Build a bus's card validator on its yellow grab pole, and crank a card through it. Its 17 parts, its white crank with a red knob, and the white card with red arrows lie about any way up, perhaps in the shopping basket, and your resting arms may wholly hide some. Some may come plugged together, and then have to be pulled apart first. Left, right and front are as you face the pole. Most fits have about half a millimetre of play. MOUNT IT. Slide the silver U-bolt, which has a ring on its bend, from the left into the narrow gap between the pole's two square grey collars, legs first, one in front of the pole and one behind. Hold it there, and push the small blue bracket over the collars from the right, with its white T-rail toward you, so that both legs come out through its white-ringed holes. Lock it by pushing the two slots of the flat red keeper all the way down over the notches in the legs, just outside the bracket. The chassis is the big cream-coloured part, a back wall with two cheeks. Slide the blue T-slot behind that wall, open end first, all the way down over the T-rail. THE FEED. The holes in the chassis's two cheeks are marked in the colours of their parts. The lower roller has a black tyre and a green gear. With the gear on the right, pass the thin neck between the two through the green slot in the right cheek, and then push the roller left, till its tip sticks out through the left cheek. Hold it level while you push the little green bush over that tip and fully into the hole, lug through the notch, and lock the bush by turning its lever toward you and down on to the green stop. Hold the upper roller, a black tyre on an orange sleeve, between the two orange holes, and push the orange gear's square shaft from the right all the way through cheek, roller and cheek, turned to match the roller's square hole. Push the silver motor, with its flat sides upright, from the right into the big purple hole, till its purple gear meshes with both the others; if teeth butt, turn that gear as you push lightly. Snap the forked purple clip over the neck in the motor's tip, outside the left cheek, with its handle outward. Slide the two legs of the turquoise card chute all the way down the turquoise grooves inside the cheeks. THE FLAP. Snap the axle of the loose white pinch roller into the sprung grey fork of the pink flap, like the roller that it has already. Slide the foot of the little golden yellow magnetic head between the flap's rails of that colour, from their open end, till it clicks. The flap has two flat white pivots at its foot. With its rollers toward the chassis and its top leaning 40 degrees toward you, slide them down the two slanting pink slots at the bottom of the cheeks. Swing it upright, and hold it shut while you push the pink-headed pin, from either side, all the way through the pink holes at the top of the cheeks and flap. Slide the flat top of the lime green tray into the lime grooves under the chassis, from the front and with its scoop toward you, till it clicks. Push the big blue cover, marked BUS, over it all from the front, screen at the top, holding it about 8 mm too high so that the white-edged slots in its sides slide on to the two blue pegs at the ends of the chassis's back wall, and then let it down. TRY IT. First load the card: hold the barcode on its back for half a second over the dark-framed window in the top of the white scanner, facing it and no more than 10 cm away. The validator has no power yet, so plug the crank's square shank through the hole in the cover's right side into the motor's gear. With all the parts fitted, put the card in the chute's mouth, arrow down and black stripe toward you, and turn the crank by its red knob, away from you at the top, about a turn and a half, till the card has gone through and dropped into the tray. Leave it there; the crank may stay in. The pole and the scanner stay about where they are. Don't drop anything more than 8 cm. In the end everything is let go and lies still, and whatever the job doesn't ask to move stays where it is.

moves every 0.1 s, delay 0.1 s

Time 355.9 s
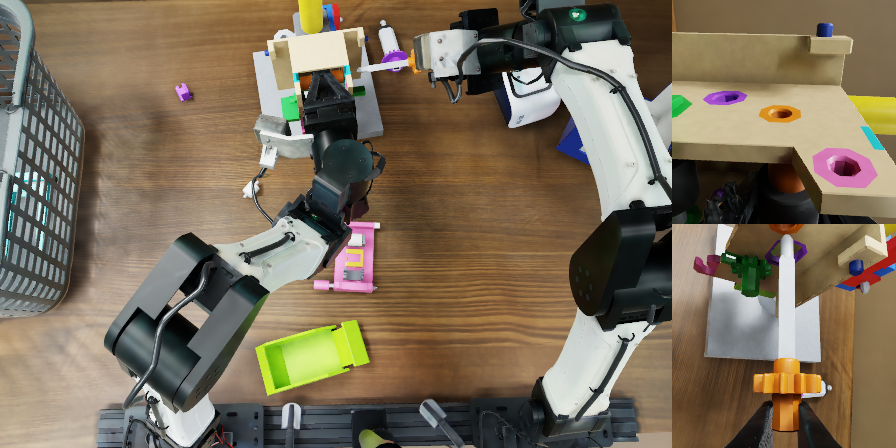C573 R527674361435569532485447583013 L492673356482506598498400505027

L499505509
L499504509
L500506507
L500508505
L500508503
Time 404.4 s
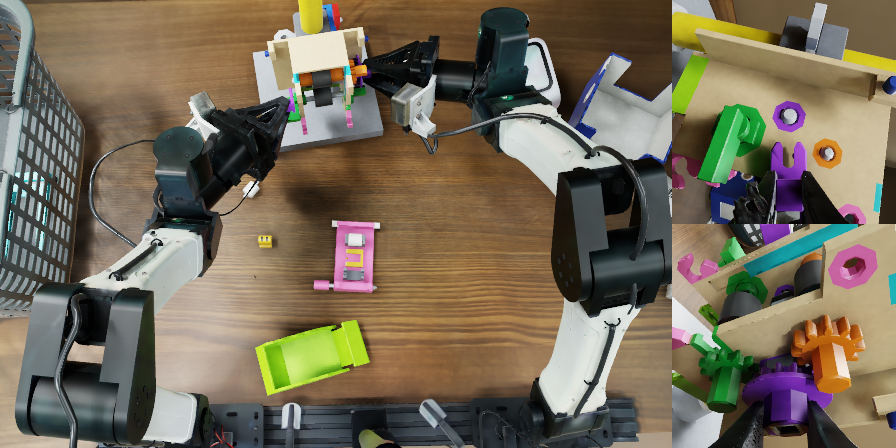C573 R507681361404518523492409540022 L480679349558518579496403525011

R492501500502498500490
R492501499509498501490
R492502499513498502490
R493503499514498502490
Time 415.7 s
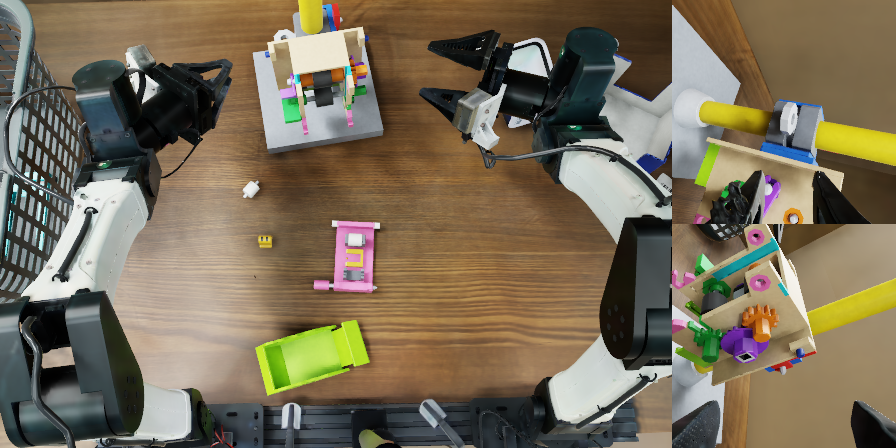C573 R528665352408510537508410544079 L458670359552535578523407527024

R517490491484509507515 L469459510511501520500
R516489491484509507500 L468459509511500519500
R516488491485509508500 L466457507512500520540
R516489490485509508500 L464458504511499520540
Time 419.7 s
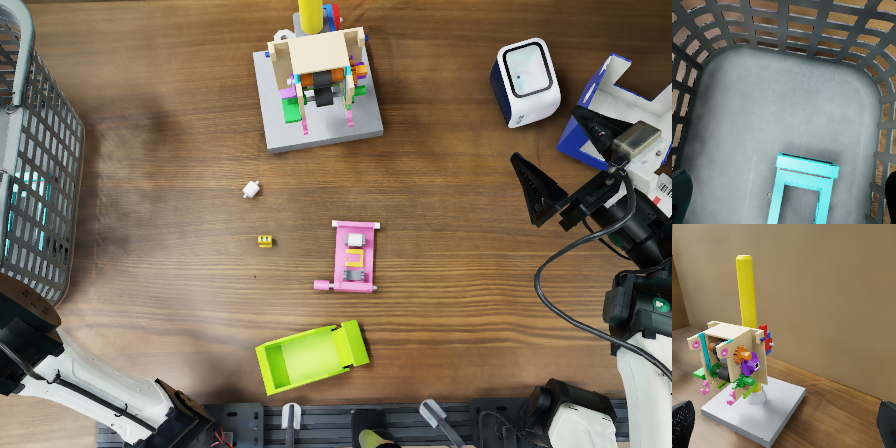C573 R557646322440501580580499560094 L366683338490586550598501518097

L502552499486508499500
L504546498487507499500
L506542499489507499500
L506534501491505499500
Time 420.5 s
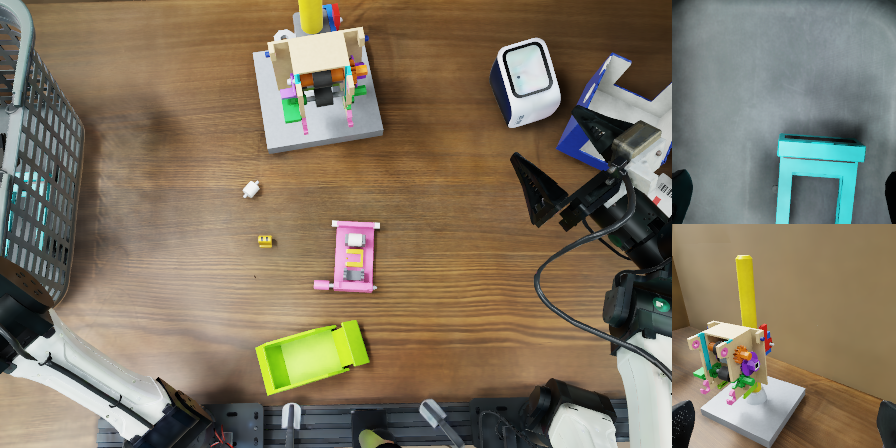C573 R557646322440501580580499560094 L366698335495592539600502508097

L507530500492503498500
L507529500492503498500
L507529499492503498500
L507527500493502498500
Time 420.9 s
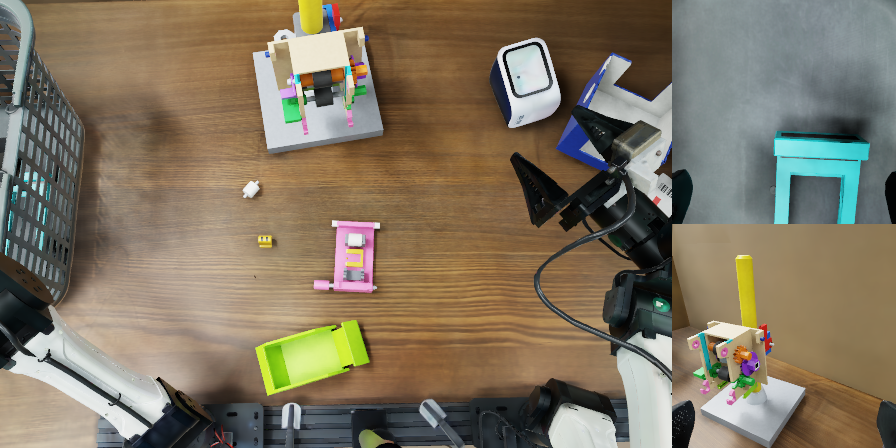C573 R557646322440501580580499560094 L367701335496593535600502505097

L507524500494502498500
L506522501495501498500
L505521501495501498500
L505520502495501498500
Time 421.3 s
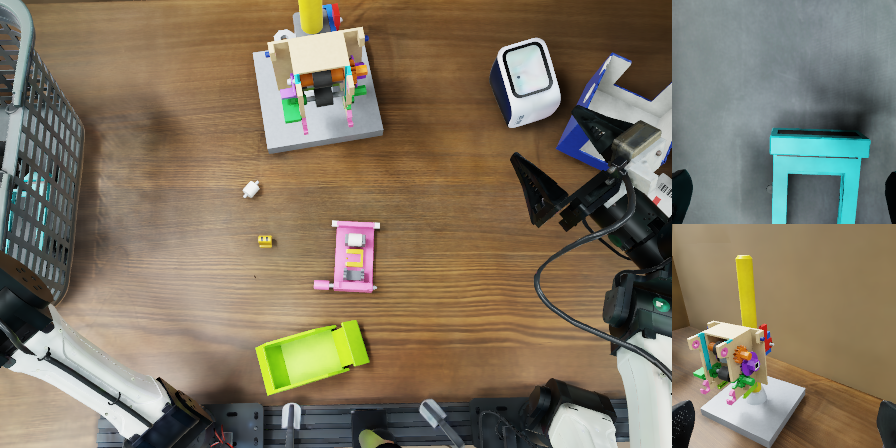C573 R557646322440501580580499560094 L368702334497594534600502504097

L505520502495501498500
L505519502495501498500
L503514502496501499500
L501506502
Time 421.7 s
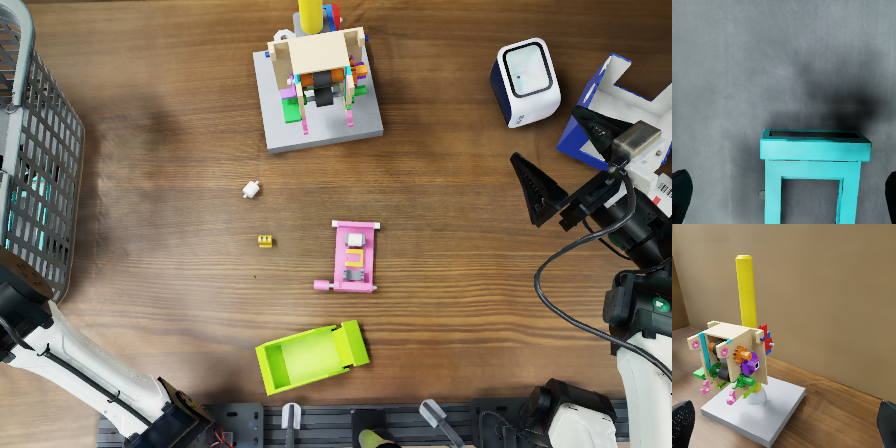C573 R557646322440501580580499560094 L369707334500595530600499503097

L498499502
L498496502
L498496502
L498496502
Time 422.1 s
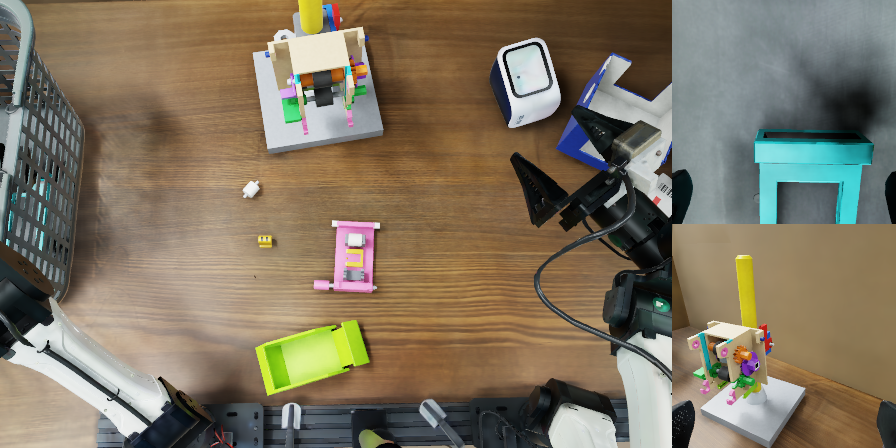C573 R557646322440501580580499560094 L369708334499596529600500503097

L498497502
L499498502
L499498501
hold
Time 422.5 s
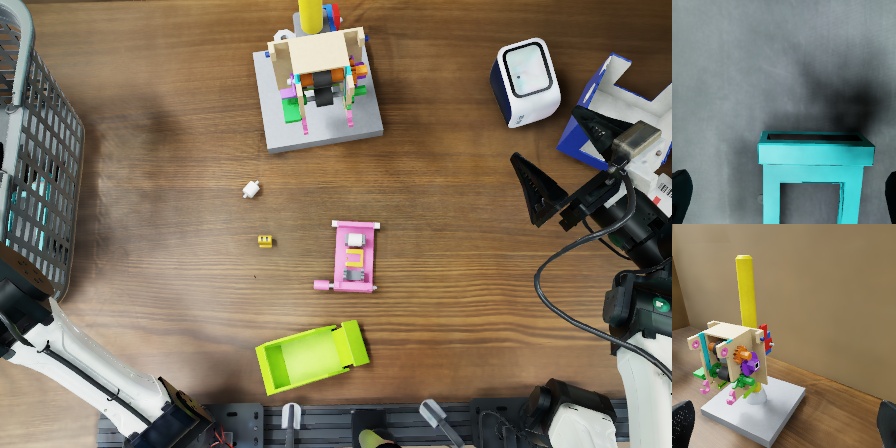C573 R557646322440501580580499560094 L369707335498595530600501503097

hold
hold
hold
L504504501501500500490
L507507501501500499490
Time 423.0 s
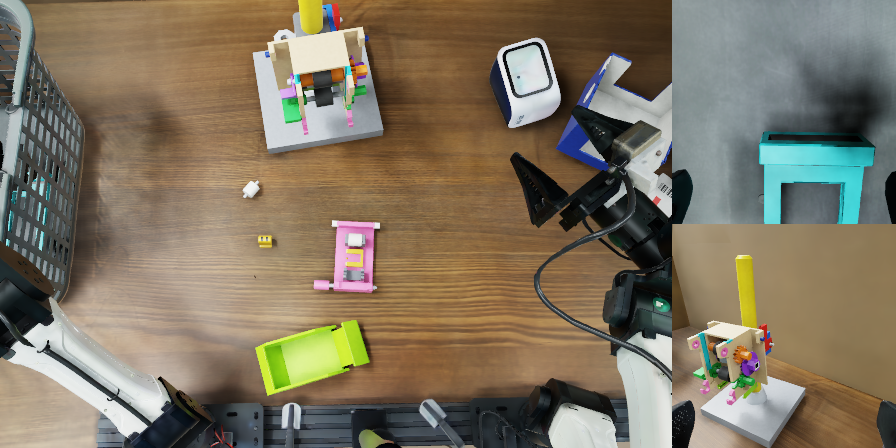C573 R557646322440501580580499560094 L369707335498595530600501503092

L509510500501500499495
L512511498
L511509498
L511505498
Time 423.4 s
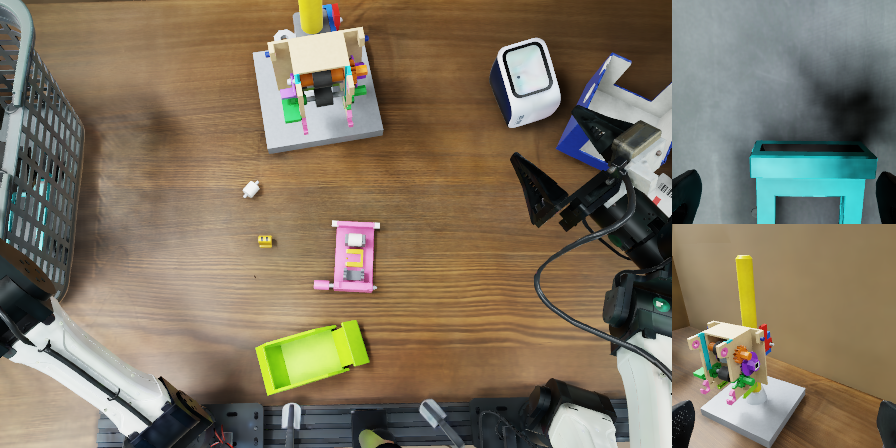C573 R557646322440501580580499560094 L370711336499595530600501502087

L510503498
L509501498
L507497499
L505494499
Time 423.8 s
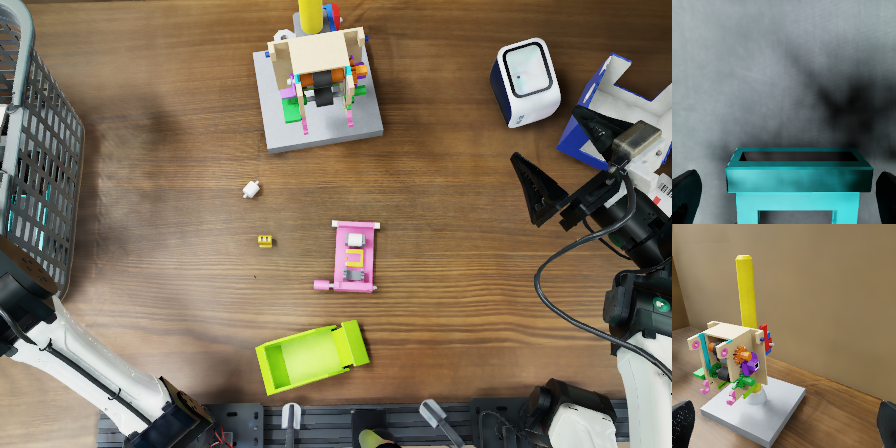C573 R557646322440501580580499560094 L372714335500596529600500501087

L504492499
L503492498
L503492498
L503492498
L502491499
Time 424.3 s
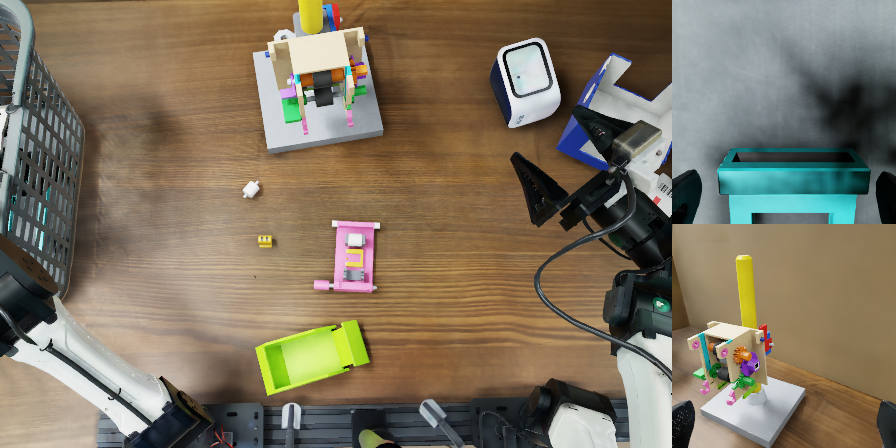C573 R557646322440501580580499560094 L373715335500596529600499502087

L501490501
L501493501
L501498500
L502502500
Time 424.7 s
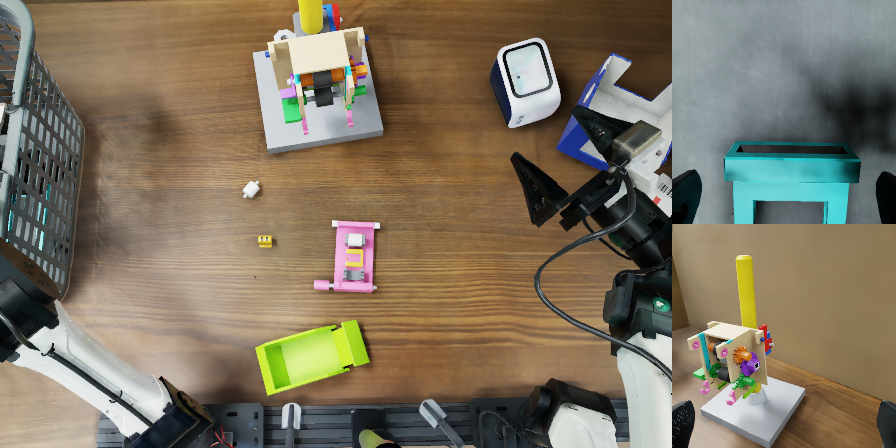C573 R557646322440501580580499560094 L373712335498595531600501503087

L501502500
L501502501
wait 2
L500506501
L500511502
L500511501
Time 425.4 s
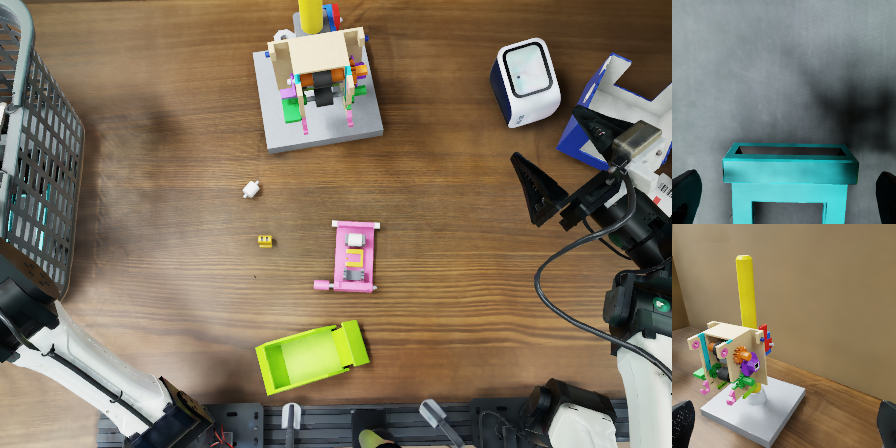C573 R557646322440501580580499560094 L372712336498595532600501503087

L502514500
L502516501
L502518500497500498500
L502520500497500498500
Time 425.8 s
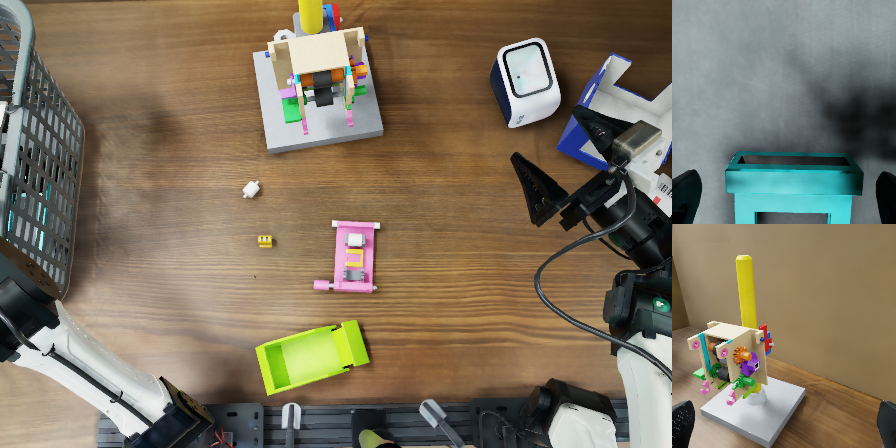C573 R557646322440501580580499560094 L373712337497594533600502503087

L501523500497500498500
L501526500496500498500
L503526498495500497500
L503524497495500497500
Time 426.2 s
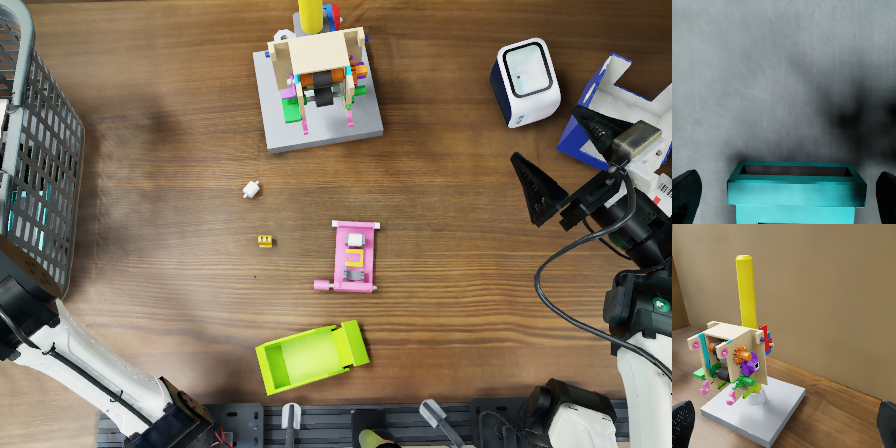C573 R557646322440501580580499560094 L372713338497594534600503502087

L502520496496499498500
L501519496496499498500
L501519496496499498500
L501516496496500498500
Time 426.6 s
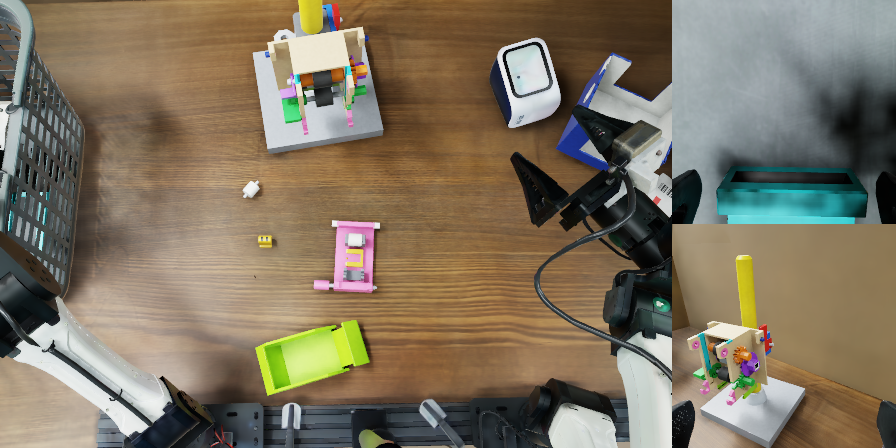C573 R557646322440501580580499560094 L373716338498595533600501503087

L500510497
L499504498
L498499499
L498499499
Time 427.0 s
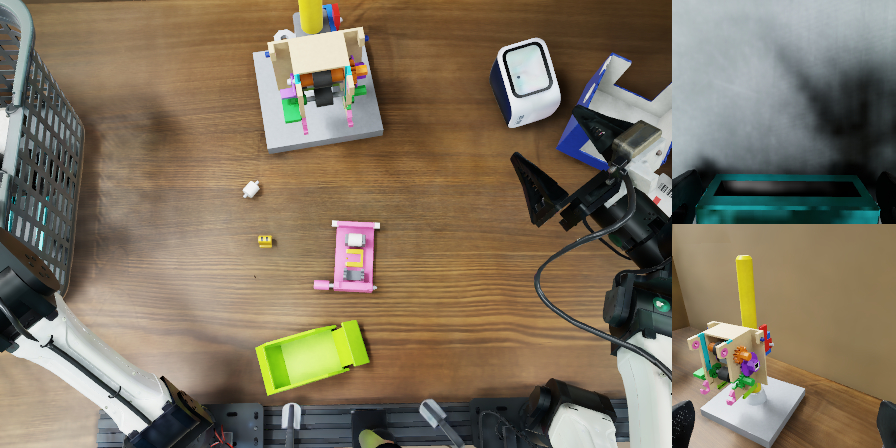C573 R557646322440501580580499560094 L373719337499595531600500503087

L499499499
L498498500
L499498501
L499498501
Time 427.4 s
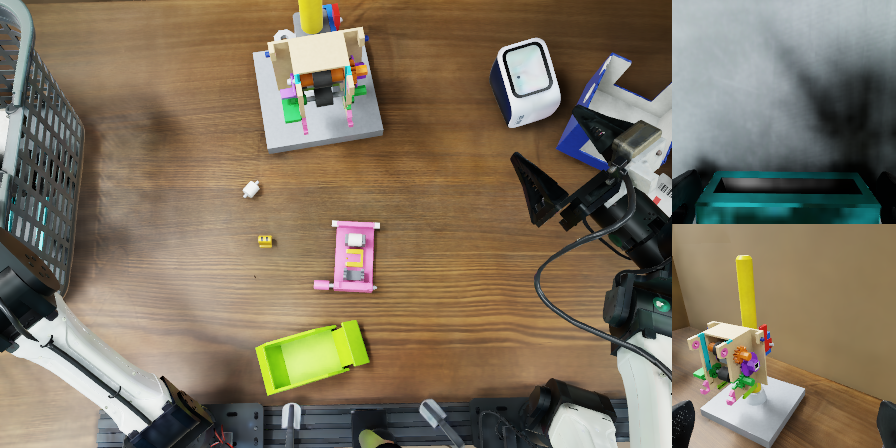C573 R557646322440501580580499560094 L373719337499595530600500503087

L498498501
L498498501
L498498501
L498498501
L498498501501500501460
L499499501501500501460
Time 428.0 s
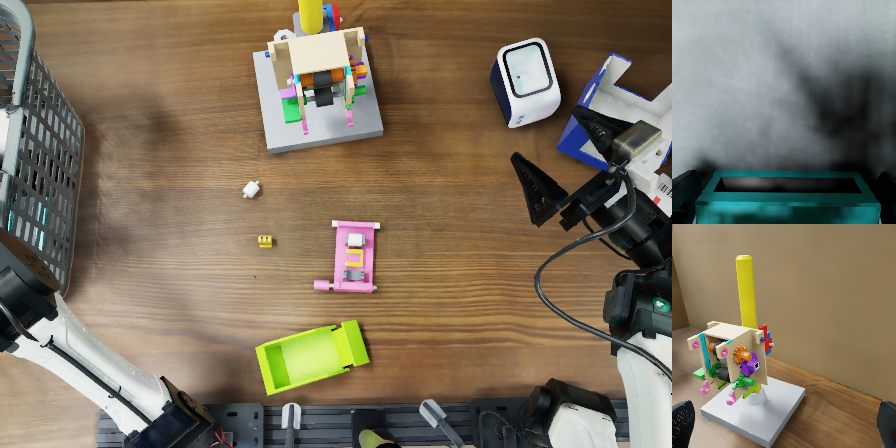C573 R557646322440501580580499560094 L373719337499595530600500503071

L499499501501500501460
L499499501501500500460
L499499500501500500460
hold
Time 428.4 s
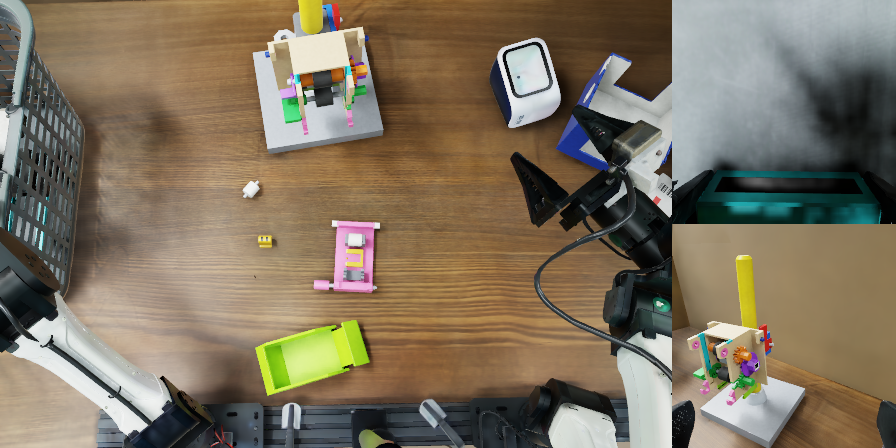C573 R557646322440501580580499560094 L373719337499595530600500503072

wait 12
L499491499
L496482499
L495466504504500502490
L489450511509499507490
L487432514513498510490
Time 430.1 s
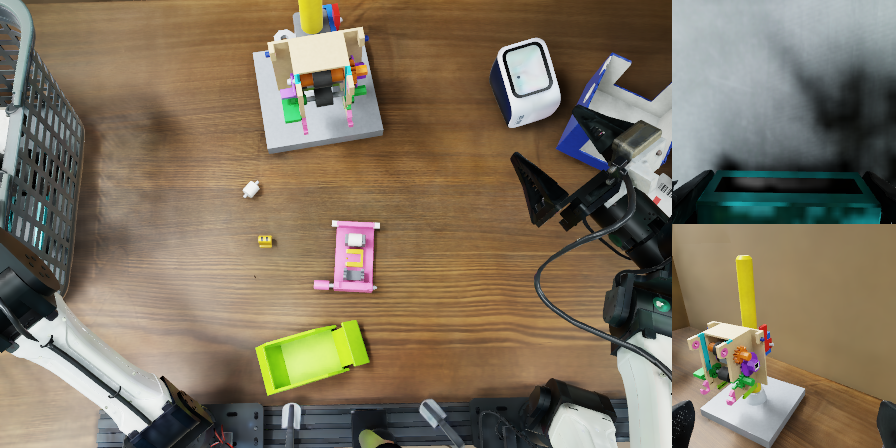C573 R557646322440501580580499560094 L374716337500595531600500501072

L486415515516498513490
L488429513513498510490
L491429511513497510490
L494430509513497510490
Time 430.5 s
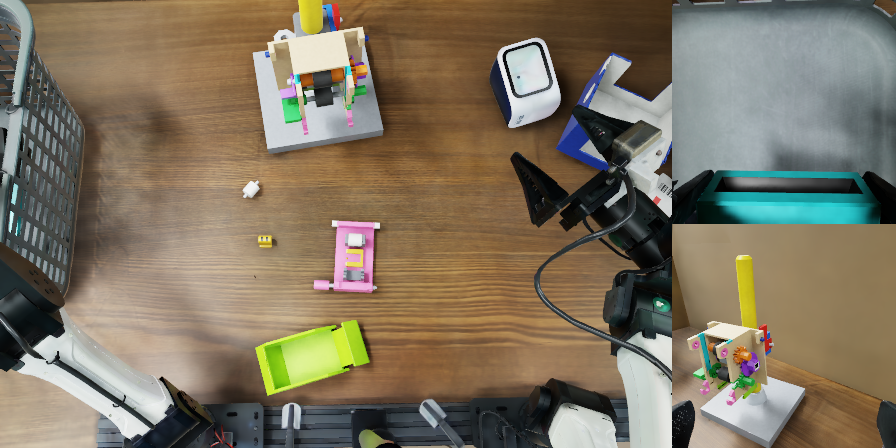C573 R557646322440501580580499560094 L370697341490590543599510502072

L497422506514496511490
L497410506516496512490
L498427505513496510490
L502429503513496509490
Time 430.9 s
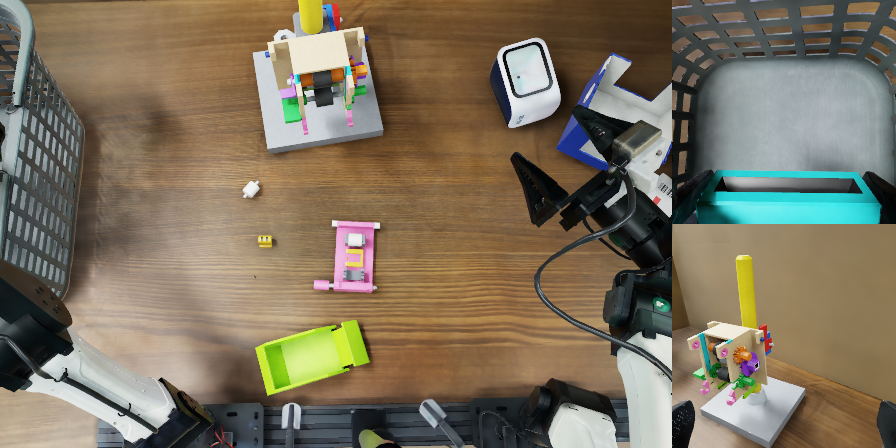C573 R557646322440501580580499560094 L369677342480582554598520505072

L506432501512496508490
L509422500514495509490
L512411499516494511490
L509430497512494509490
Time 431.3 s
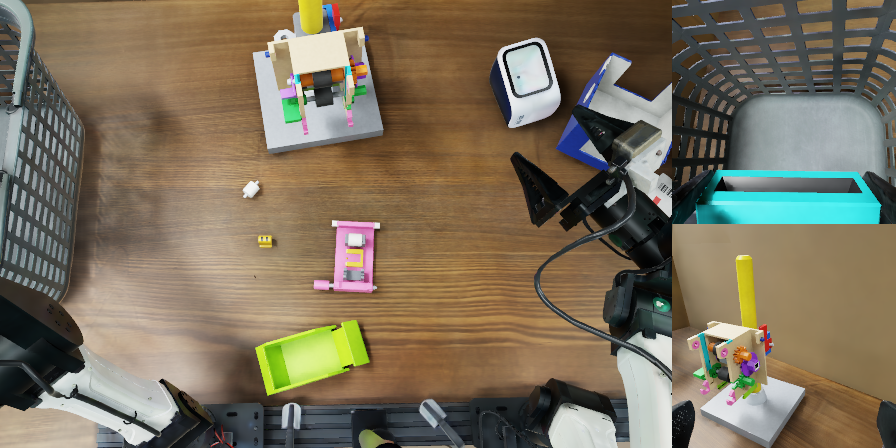C573 R557646322440501580580499560094 L372660344474573563596526509072

L511433495512492507490
L513435494511491506490
L524431498513489506490
L533424501515487507490
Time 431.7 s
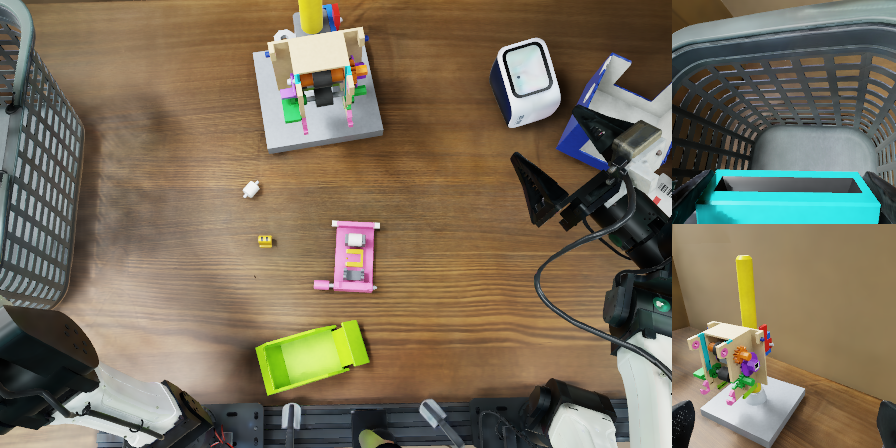C573 R557646322440501580580499560094 L377644345468564569594532514072

L537435502515488506490
L535450501514488505490
L531465501512489504490
L517483496507490501490
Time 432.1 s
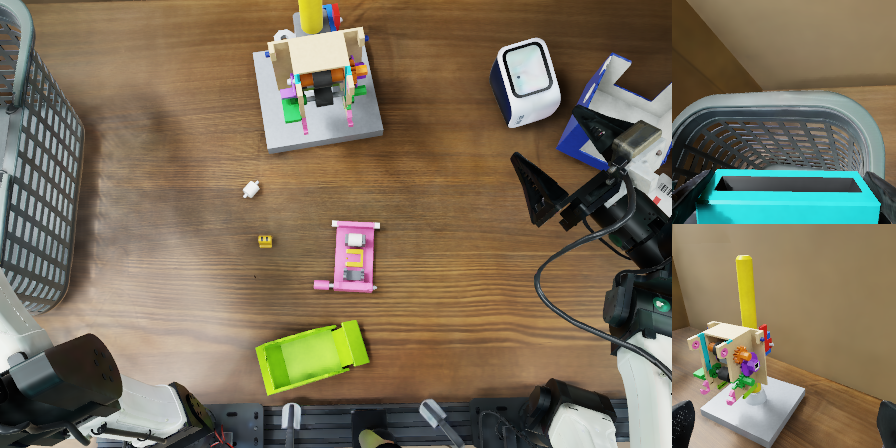C573 R557646322440501580580499560094 L392626350461549578591535522072

L518493496506491500490
L524496497507492500490
L535494498508493501490
L524491495507493501490
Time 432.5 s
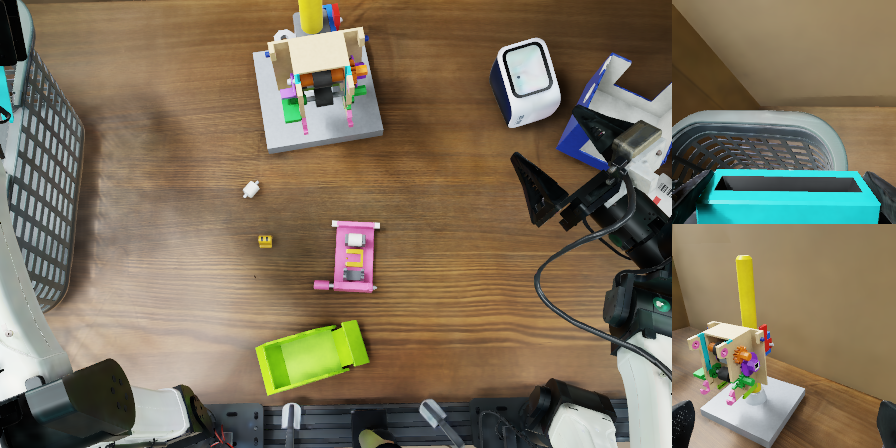C573 R557646322440501580580499560094 L403626353460543581590535525072

L521493492507492500490
L524497491508493500490
L533500492509494500490
L523498491506494500490
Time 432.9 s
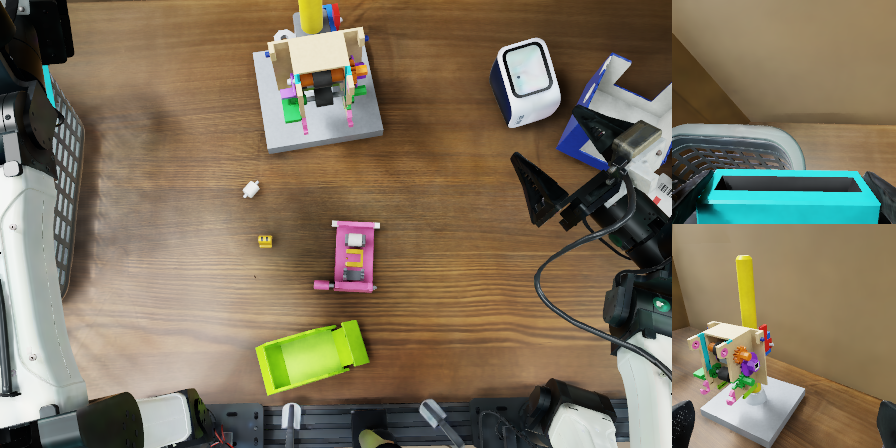C573 R557646322440501580580499560094 L414625353460535585590534528072

L521498492507494499490
L523498494510494499490
L533501495511496499490
L521501493507495498490
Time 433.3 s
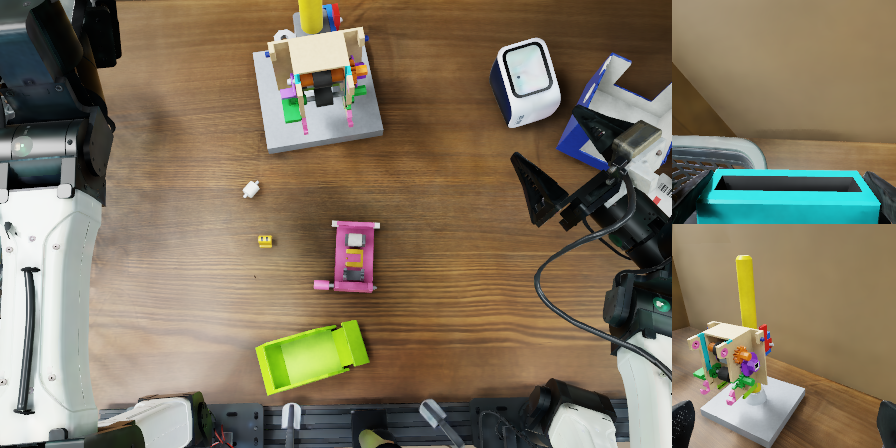C573 R557646322440501580580499560094 L426626354462526589590532529072

L519500494507495498490
L523496496510495497490
L533497497512497497490
L521498496508496497490
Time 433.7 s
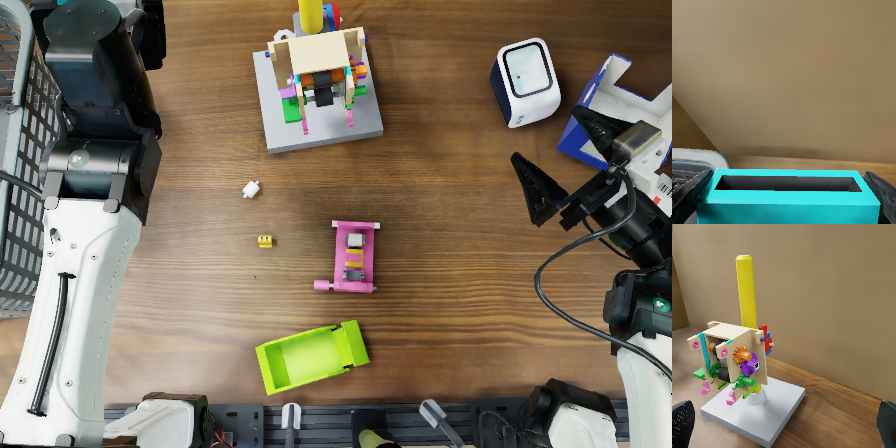C573 R557646322440501580580499560094 L438626356465517592591528529072

L519499496507496496490
L522496497510497495490
L533497499512499495490
L521502498507498496490
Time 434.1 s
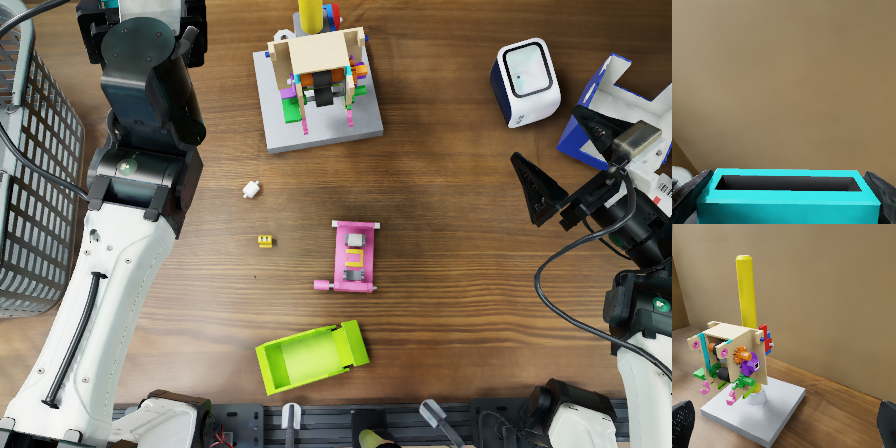C573 R557646322440501580580499560094 L449624356469506595593522529072

L521504499505498495490
L525504501507498494490
L536504502509500493490
L524512503503499495490
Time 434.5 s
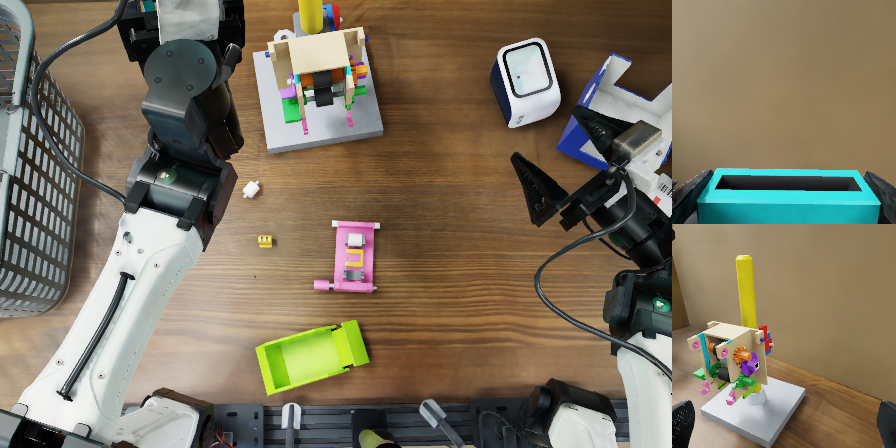C573 R557646322440501580580499560094 L460620356473494596595514527072

L523515503502499495490
L527509501506499493490
L538507500508501492490
L526513501502499495490
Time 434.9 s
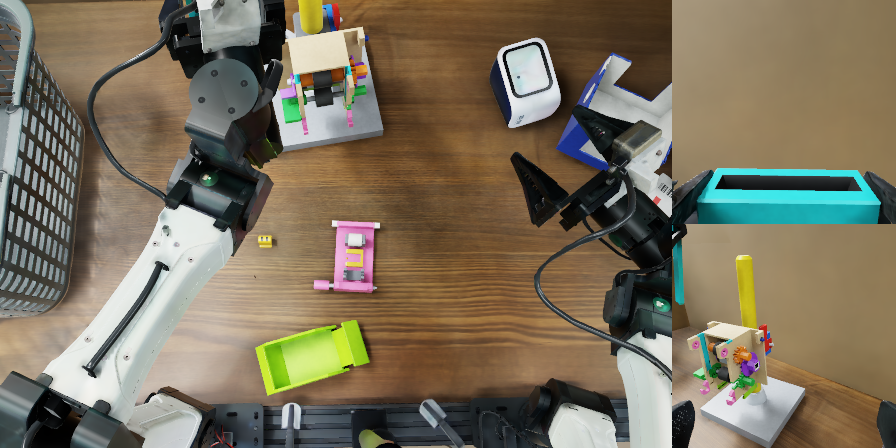C573 R557646322440501580580499560094 L471619356478485596597505523072

L525515501501499495490
L527511499504500493490
L534510498506501492490
L524514500502500495490
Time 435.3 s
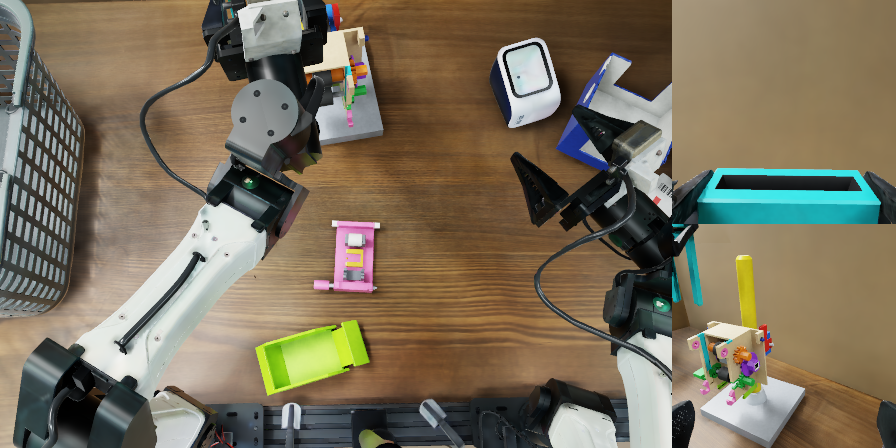C573 R557646322440501580580499560094 L481619354480477595598497520072

L519516500500500496490
L516513499500499495490
L518511499501500495490
L517513500500500496490
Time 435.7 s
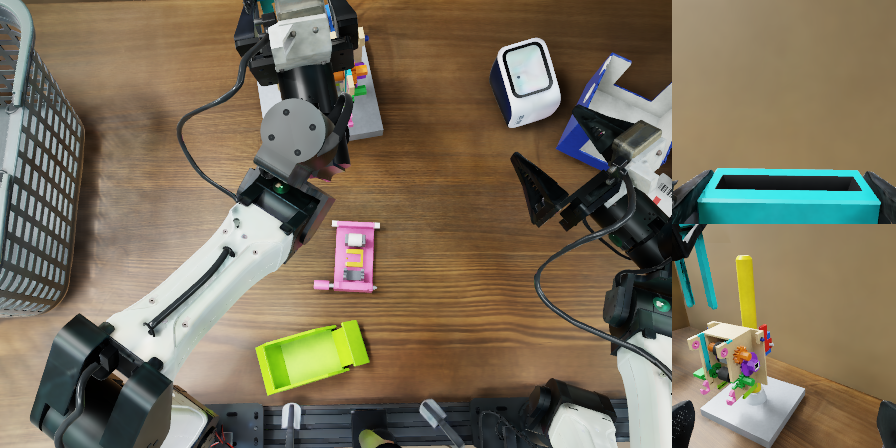C573 R557646322440501580580499560094 L488620353482474595598491516072

L509516502498499497490
L504518503497498499490
L501520503497498499490
L501521504497498499490
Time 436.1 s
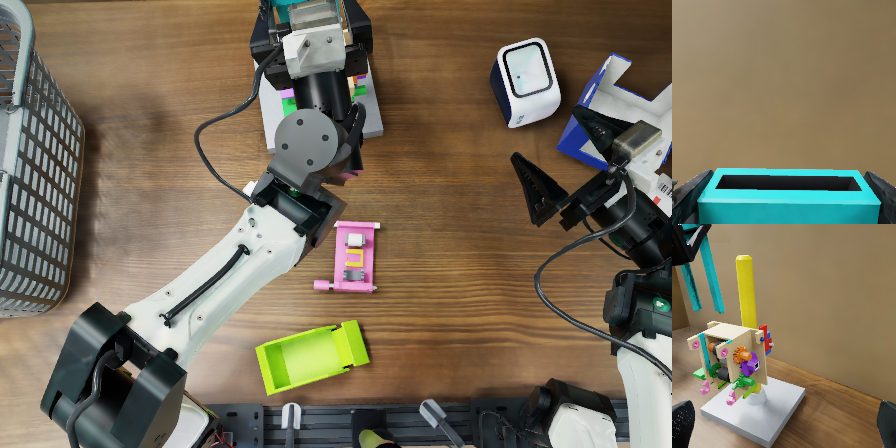C573 R557646322440501580580499560094 L490621353482472594598489515072

L501522505496498499490
L501521505496498499490
L500518504497498499490
L500515503497498499490
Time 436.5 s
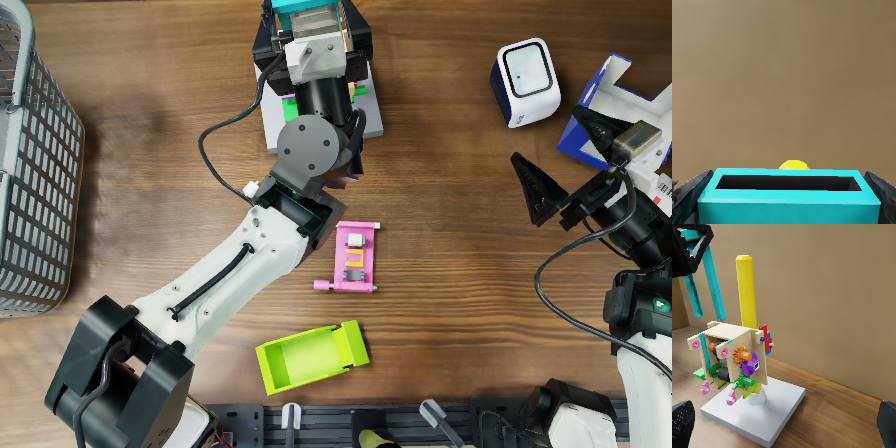C573 R557646322440501580580499560094 L490624353482473595598490515072

L500513504497498499490
L500511504497498499490
L500511504497498499490
L500511504497498499490
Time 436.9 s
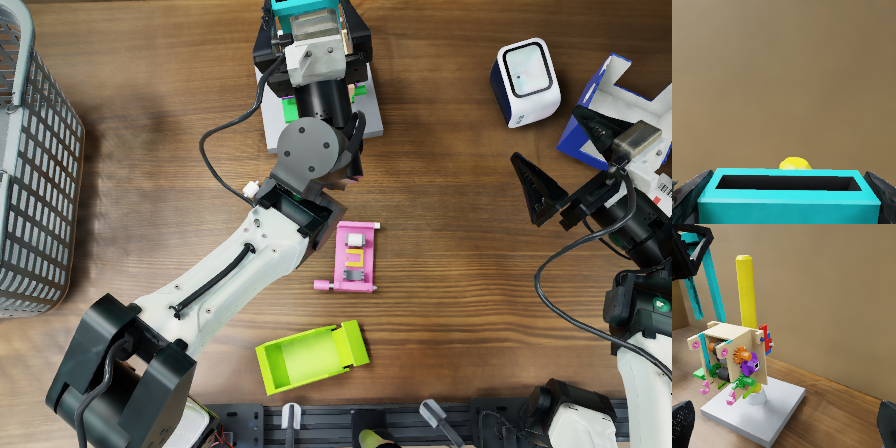C573 R557646322440501580580499560094 L490625353482473595598490516072

L500509503497498499490
L500506502
L500502501
hold
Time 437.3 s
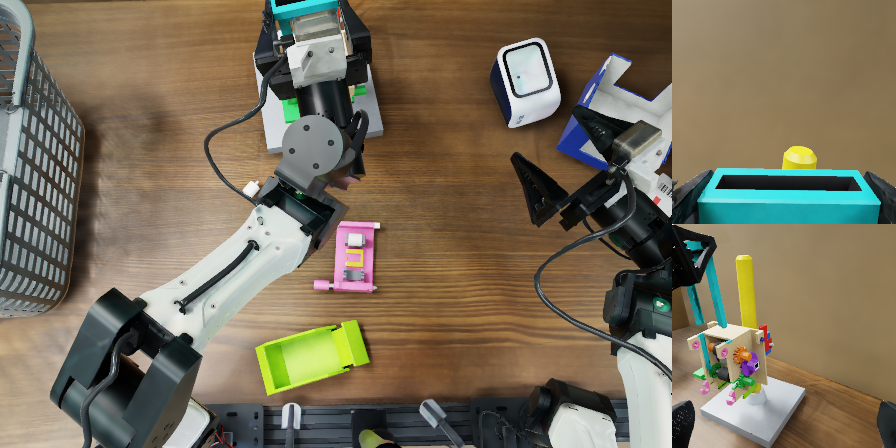C573 R557646322440501580580499560094 L490628354480475595598490518072

L502499500
L502498500
L501498500
L500497500
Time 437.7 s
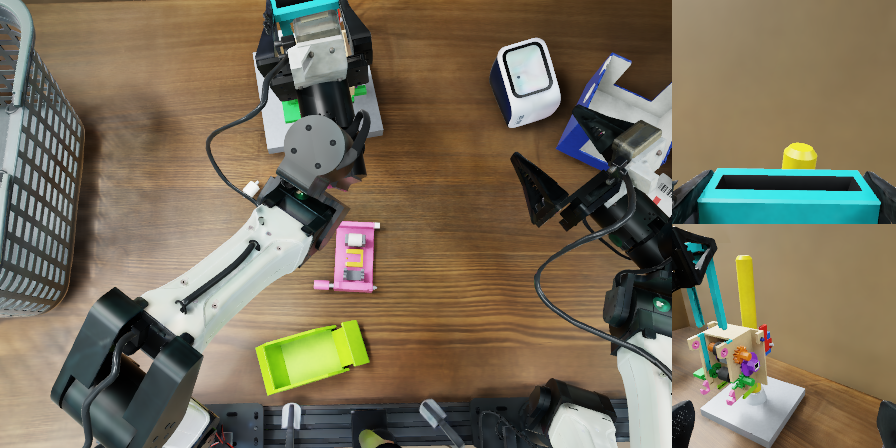C573 R557646322440501580580499560094 L490628354480476595598490518072

L500497500
L500497500
L500497500
L500497500
L502499499
L503501498
L504503498
L503505498502500499490
L501506499
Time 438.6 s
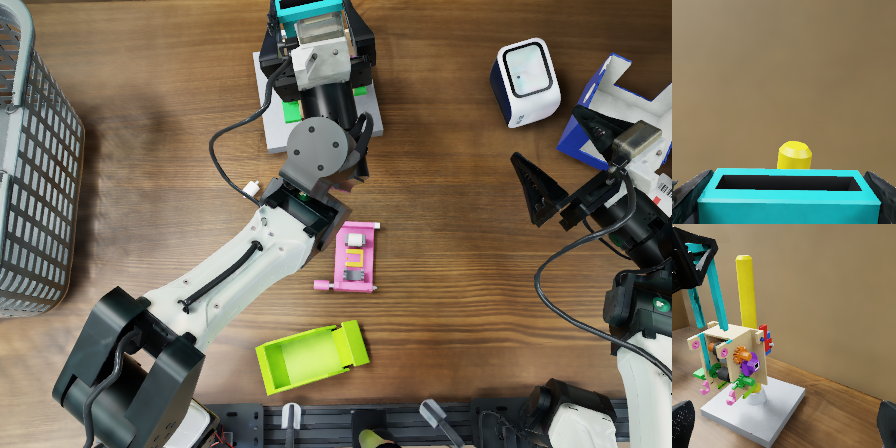C573 R557646322440501580580499560094 L491628353481475595598488517072

L500509499
L499511499
L499511499
L499512500498499502490
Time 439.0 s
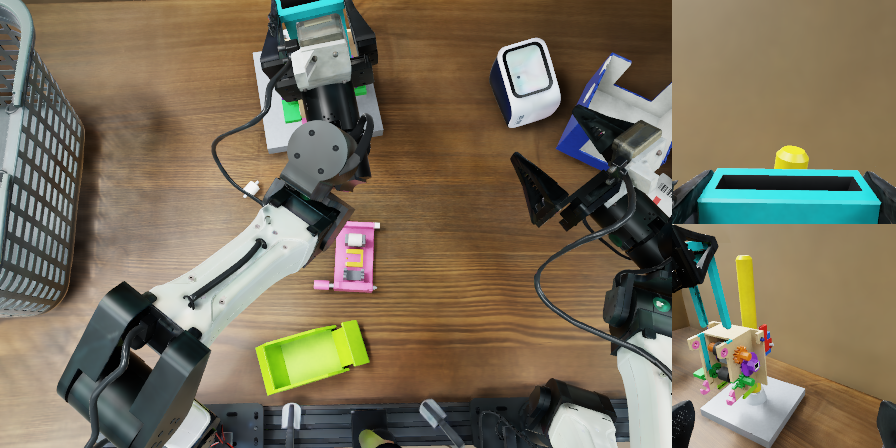C573 R557646322440501580580499560094 L491627353480473594598486517072

L499513500498499503490
L499512499498499502490
L499511499498499502490
L499511499498500503490
